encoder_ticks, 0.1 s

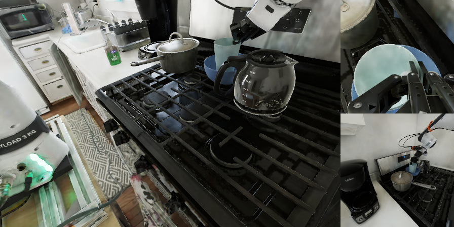R joints -15 37 -15 -86 55 104 68, 681 -154 161, 23 66 -72, 89 -44 -11, 9. Camera 130 -511 367, 43 66 -62, 78 -62 -13
1874,2469,1880,1064,2673,3235,2822,9

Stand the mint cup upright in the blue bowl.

1865,2485,1881,1084,2676,3224,2825,0
